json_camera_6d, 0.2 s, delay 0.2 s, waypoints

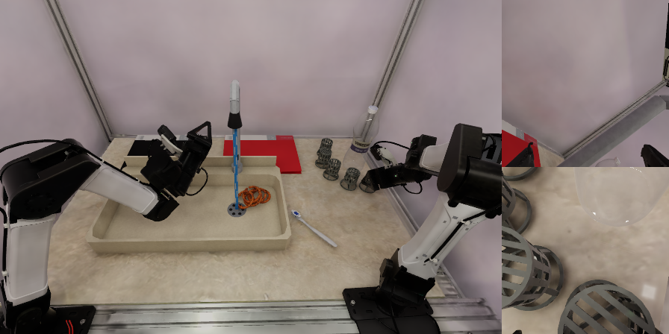R 426 43 842, -25 19 95, 94 -19 28, 68. L -135 -99 699, 31 -83 45, 36 -34 -87, 77. Camera 638, 2 -75 -66
{"right": {"position": [0.426, 0.043, 0.842], "rotation": [-0.233, -0.964, 0.127, 0.941, -0.191, 0.281], "gripper": 0.068}, "left": {"position": [-0.135, -0.099, 0.699], "rotation": [-0.877, -0.437, -0.199, 0.365, -0.336, -0.869], "gripper": 0.077}}

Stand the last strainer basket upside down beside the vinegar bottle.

{"right": {"position": [0.447, 0.038, 0.758], "rotation": [-0.231, -0.968, 0.094, 0.941, -0.198, 0.275], "gripper": 0.068}, "left": {"position": [-0.135, -0.099, 0.699], "rotation": [-0.878, -0.435, -0.200, 0.365, -0.337, -0.868], "gripper": 0.078}}
